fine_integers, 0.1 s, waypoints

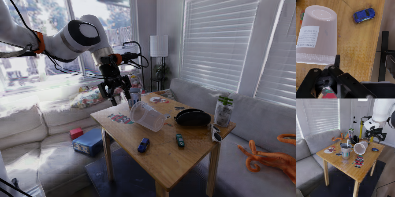R 437 14 156, 8 -40 -92, -99 -12 -3, 76. Camera 126 -458 399, 65 66 -39, 71 -71 -2
43722,1421,15592,21271,-18985,4771,7598

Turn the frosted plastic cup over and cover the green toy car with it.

46623,-3153,15177,22871,-20550,2043,8900
